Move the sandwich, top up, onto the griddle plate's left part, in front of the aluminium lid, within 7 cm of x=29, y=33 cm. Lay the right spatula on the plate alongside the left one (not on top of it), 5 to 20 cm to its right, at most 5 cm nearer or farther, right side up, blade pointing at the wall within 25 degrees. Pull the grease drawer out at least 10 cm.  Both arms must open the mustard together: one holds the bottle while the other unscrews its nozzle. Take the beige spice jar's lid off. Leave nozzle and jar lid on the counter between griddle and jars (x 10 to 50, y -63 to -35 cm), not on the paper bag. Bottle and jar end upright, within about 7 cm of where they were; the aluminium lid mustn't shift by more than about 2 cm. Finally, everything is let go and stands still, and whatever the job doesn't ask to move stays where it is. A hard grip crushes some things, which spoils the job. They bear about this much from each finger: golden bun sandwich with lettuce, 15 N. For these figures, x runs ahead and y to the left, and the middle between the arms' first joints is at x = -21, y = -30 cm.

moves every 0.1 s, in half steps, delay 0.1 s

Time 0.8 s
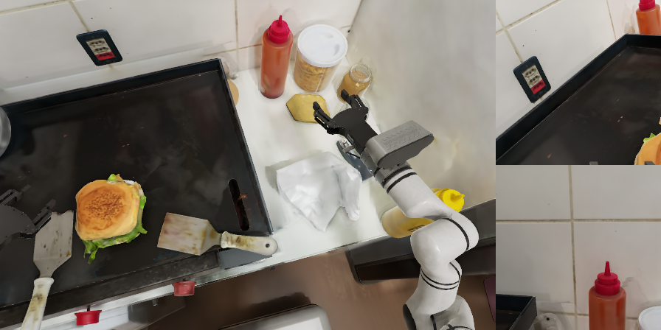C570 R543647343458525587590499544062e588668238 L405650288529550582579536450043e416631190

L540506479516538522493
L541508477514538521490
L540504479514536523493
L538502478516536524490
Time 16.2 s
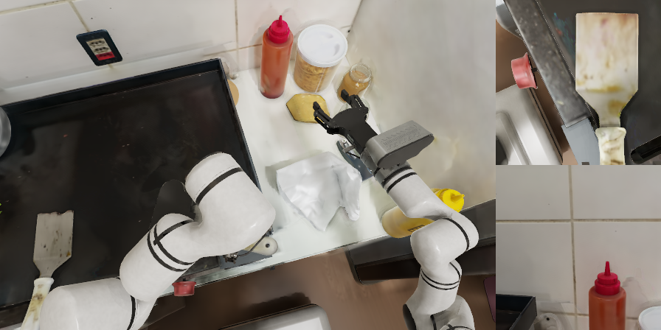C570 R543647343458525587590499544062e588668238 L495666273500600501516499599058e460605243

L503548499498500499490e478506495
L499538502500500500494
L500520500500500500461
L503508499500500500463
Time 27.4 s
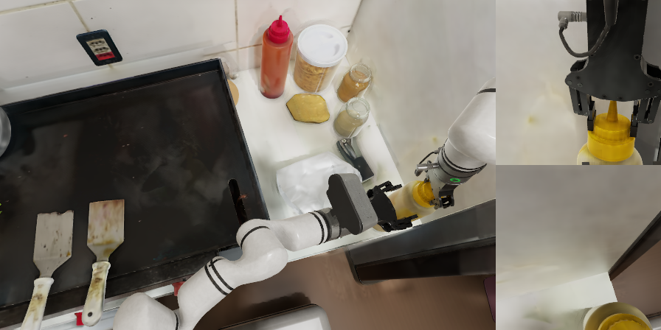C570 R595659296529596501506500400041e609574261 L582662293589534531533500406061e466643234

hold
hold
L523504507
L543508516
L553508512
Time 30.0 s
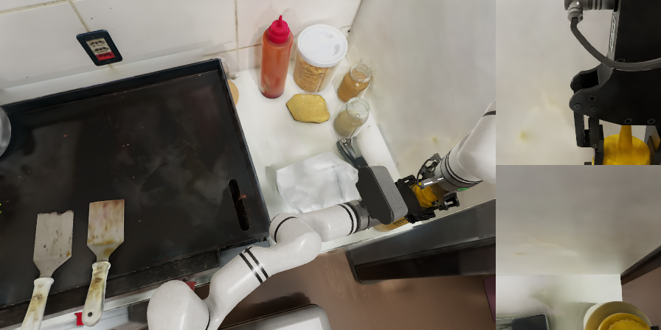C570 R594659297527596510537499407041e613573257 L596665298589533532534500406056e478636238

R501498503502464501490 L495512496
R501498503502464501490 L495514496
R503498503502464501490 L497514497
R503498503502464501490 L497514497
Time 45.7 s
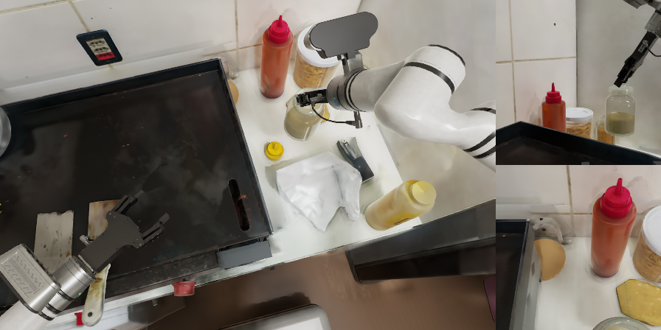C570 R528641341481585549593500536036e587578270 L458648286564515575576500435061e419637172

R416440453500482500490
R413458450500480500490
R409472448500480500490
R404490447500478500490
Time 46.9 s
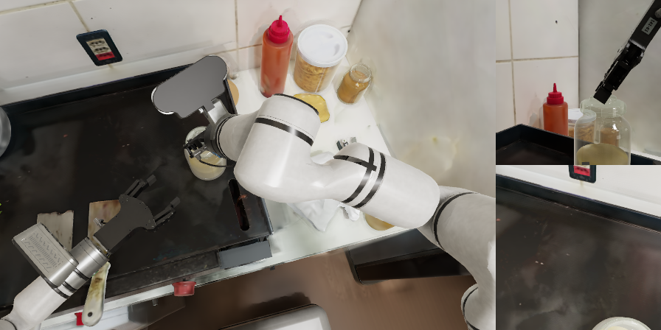C570 R476641315465585540576501565036e556580264 L463650296564515575576500435061e419639180

R490536497 L515504532
R503524503 L510504520
R505518504 L507504513
R503508503 L502504507
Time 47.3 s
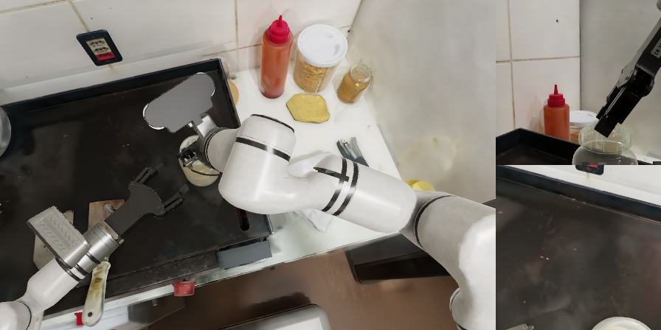C570 R475646315465585540576501565036e554583265 L465650301564515575576500435061e419640185

R504504501
R505502504
R505502504
R505502504
R503502503
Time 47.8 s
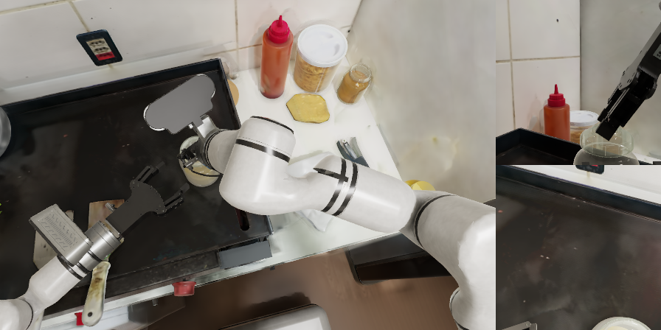C570 R475647314465585540576501565036e554583265 L465650301564515575576500435061e419640185

R503502503
hold
hold
hold
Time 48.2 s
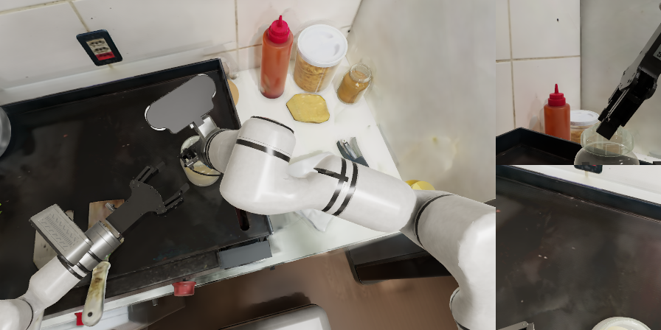C570 R475647315465585540576501565036e554583265 L465651301564515575576500435061e420640187

hold
L514500517
L529502534
L536500539
L533500535
L525504527
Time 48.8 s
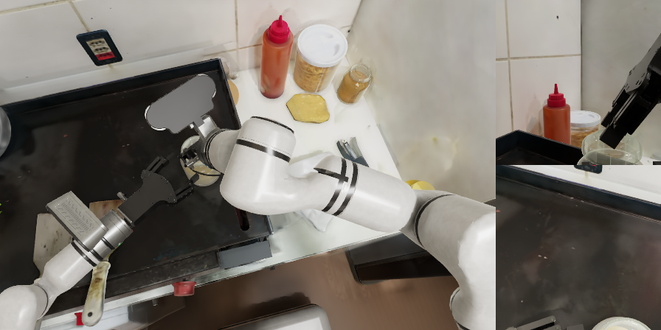C570 R475647315465585540576501565036e554583265 L471651308564516575576500435061e421641191

L519510521
L509516511
L505520504
L503516499
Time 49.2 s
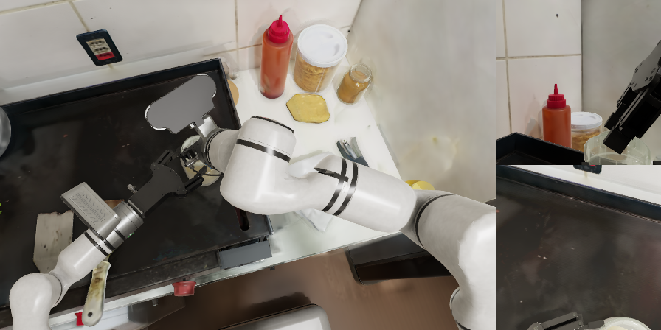C570 R475647315466585540576500565036e554583265 L473653312564514576576501436061e422642194

L503514497
R499492497 L502514494
R498482499 L502514494
R496472499 L502514494
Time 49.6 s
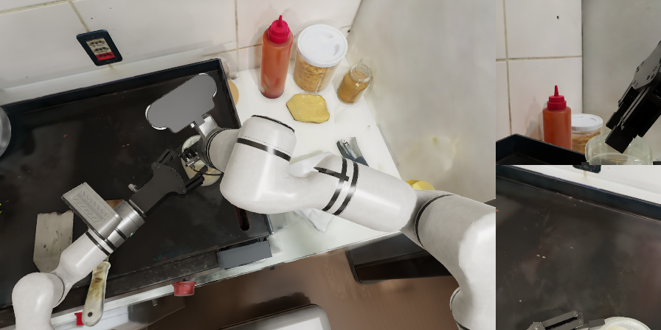C570 R476646315466586539576500565036e554582264 L474653311564514575576500435062e423643195

R496466501 L499514496
R496478499 L501512496
R501488498 L501510496
R503488499 L501510496
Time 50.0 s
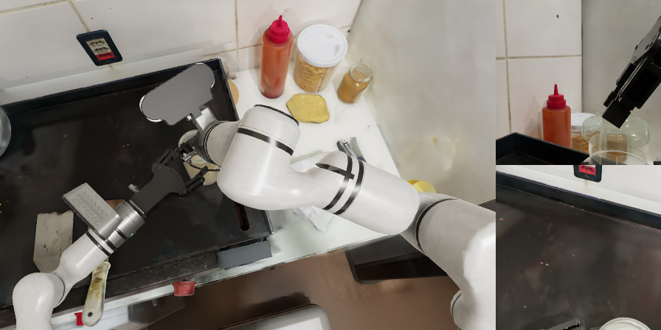C570 R475641316465585540576500565036e553581263 L474654311564514576576500435062e423643195

R501486496 L501510496
R499488496 L501510496
R499488496 L501510496
R501490496 L501510496
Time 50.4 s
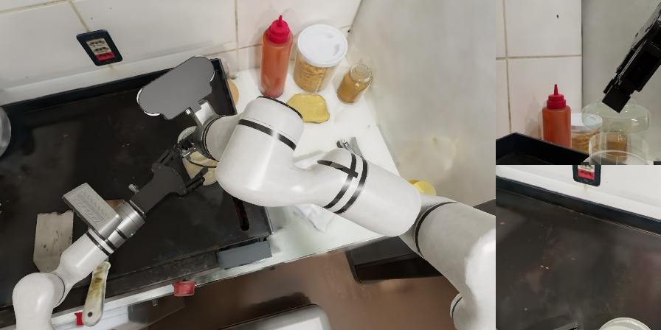C570 R475638315465585540576501565036e552580262 L474654311564514576576500435062e423643195

R501494496 L501510496
L501510496
R499502496 L501510496
R501504496 L501510496
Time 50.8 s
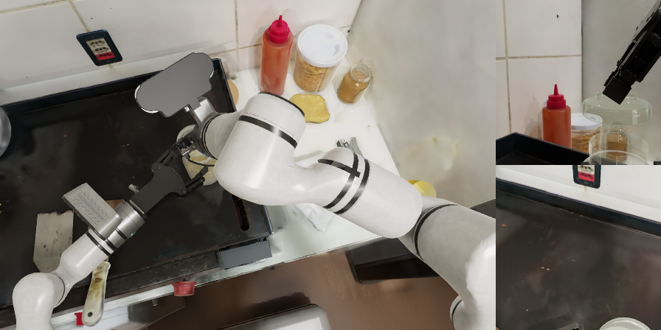C570 R475636316465585540576501565036e551580261 L474654311564514576576500435062e423643195

R501504496 L501510496
L501510496
L501510496
L501510496
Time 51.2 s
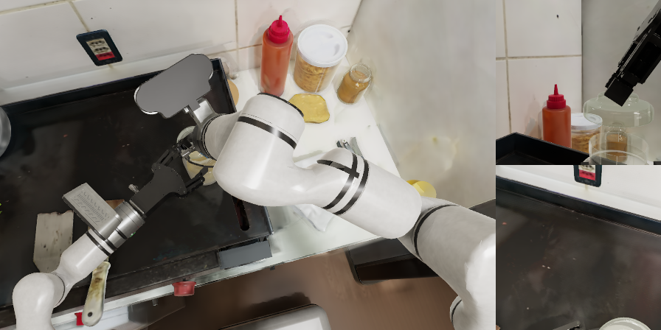C570 R475637315465585540576500565036e552579262 L474654311564514576576500435062e423643194

L501510496
L501510496
L501510496
L501510496
L501510496
L501510496
R516498509500506500490 L501506496
R533496517500512500490 L499502496
R566492537503524499490 L499492491
R591488550503532499490 L499482489
R596504553503530499490 L492482485
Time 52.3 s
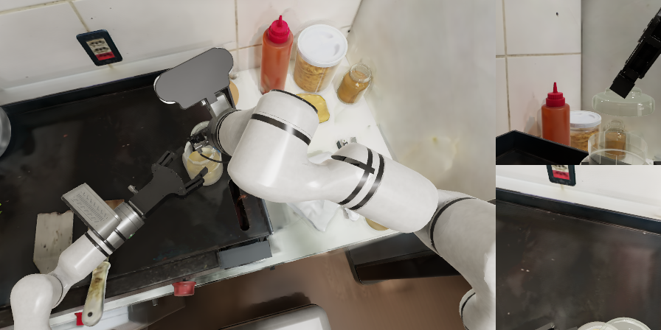C570 R487636320472585545585501552036e558578264 L474653310564516575576500435062e422642193

R591520552502524501490 L484486478
R579550548500518500490 L481488473
R571568547501514498490 L483490474
R567584542501510498490 L483492474
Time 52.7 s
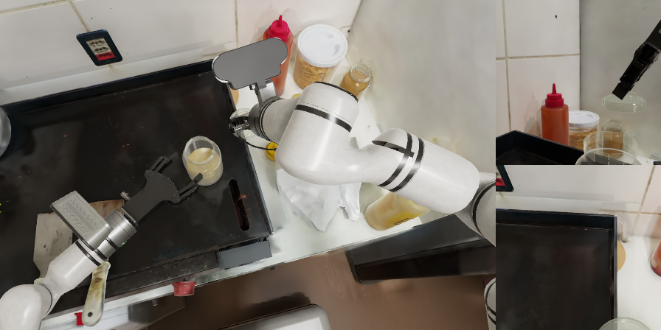C570 R503645330479585548592500539036e569580269 L471651306564516575576500435062e420640189

R565586541502510501490 L481492473
R565588539500510500490 L481490473
R563588539500508500490 L481490473
R563590539501508498490 L484492472
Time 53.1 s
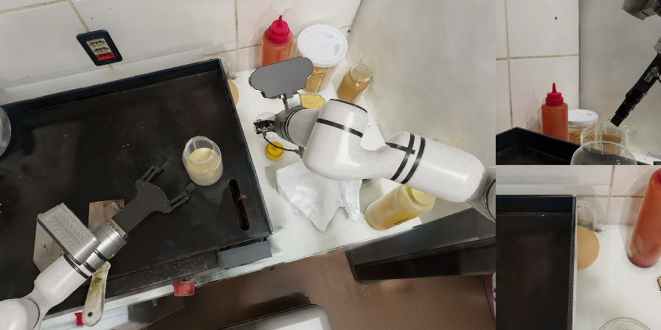C570 R515663338482585550594501533036e577587274 L467651300564516575576500435062e419640184

R565590539501508498490 L484492472
R558592535500508500490 L483492474
R556596534498508499490 L481490473
R553598531 L481492473
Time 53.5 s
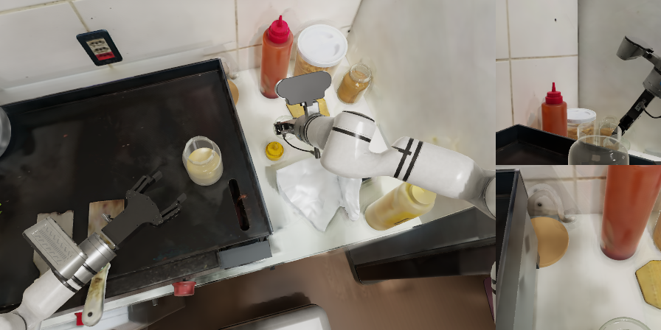C570 R527682346485585551596500528036e583597276 L464650295564516575576500435062e419639179

R551600531 L483492474
R546604527e519580506 L483492474
R545604525e515586500 L485490474
R532598512 L486492477
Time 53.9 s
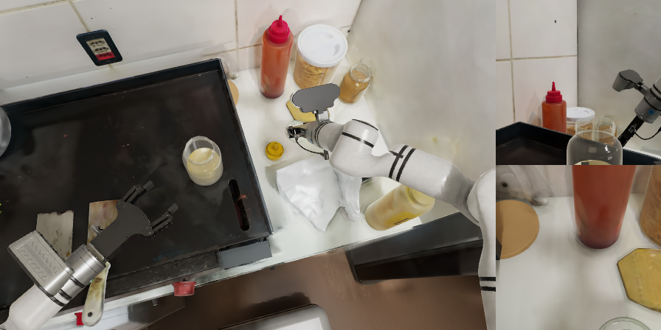C570 R537702353486585551596500527037e585610278 L460650290564516575576500435062e419638175

R519584506 L490492480
R502562501 L492492485
R501548498 L493492489
R498530499 L494492492
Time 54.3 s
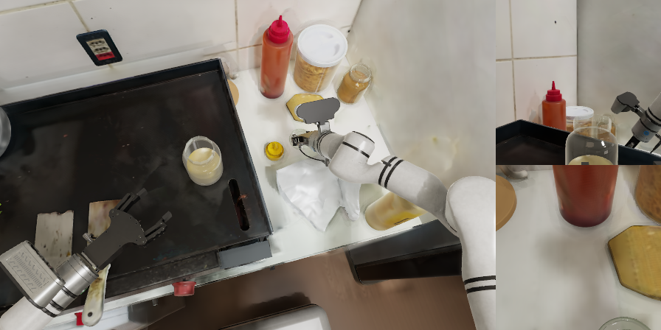C570 R539715354486585551596500527037e584620277 L458649287564516575576500435062e419638173

R500518500 L495494494
R500508500502500501518 L497494497
R500502500502500501518 L498494499
R500500500500500500513 L500492500
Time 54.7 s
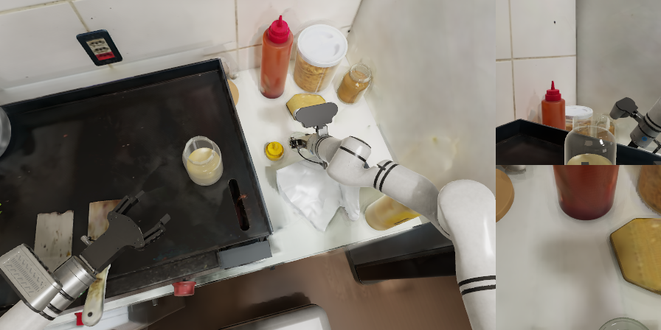C570 R539718353485585551596501527050e584622276 L458649286564516575576500435062e419638172

L500492500
L500496500
hold
hold
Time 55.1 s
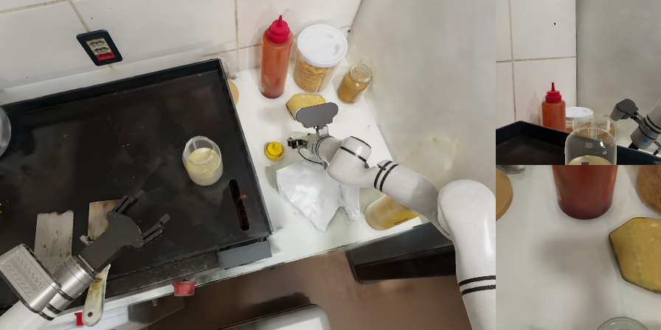C570 R539718354486585551597501526052e584621277 L458649286564515575576500435062e419637172

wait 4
R501484496
R502468492
R502434488501498498500
R500412481501496498500
R481398473503490499500
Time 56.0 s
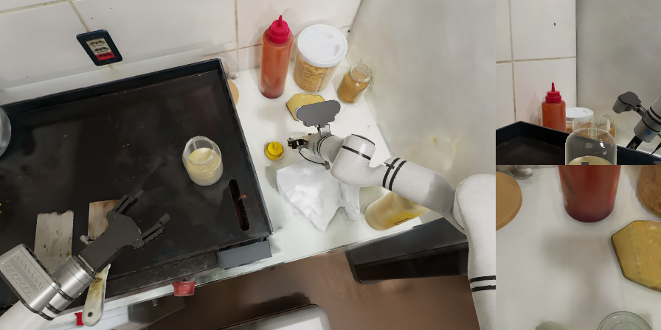C570 R538707349485585550596501528052e588613277 L458649286564515575576500435062e419637172

R472396464503488499500
R461396456502486501506e519436493
R462396454502486501506e515440492
R461402452501486498506
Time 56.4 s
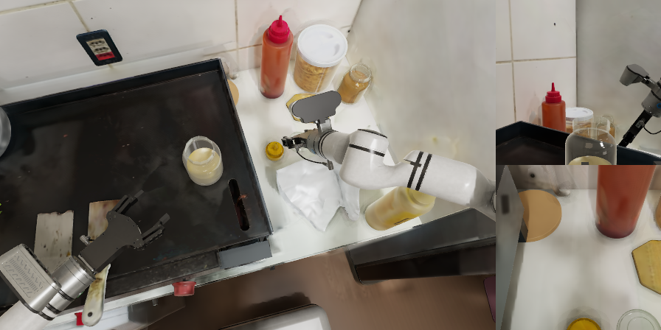C570 R530686340480585548593501537057e591600276 L458649286564515575576500435062e419637172

R456404453501484498500
R447412450500484500500
R443420447500486500500
R433430441500484500500
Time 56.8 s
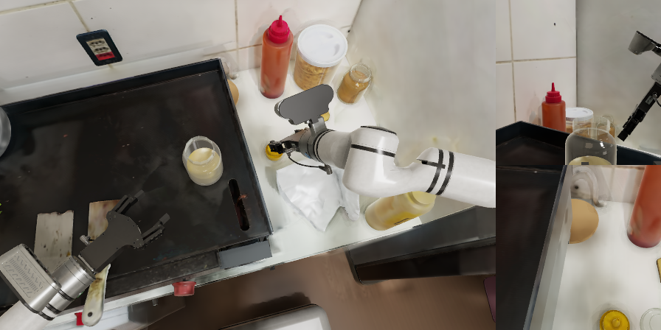C570 R520669329475586545588500547060e589589274 L458649286564515575576500435062e419637172

R425438439502484501500
R420448433500484500500
R415454429501482498500
R412456433500482500500
